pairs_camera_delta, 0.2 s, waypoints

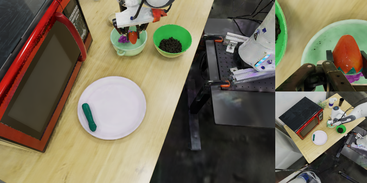R -19 -222 740, 3 46 89, -98 18 -6, 40. Camera 637, 0 -45 -89

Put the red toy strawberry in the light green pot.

position x=-13 y=+8 z=+24 rotation rx=+0.7 ry=-1.4 rz=+0.3 grip=-40
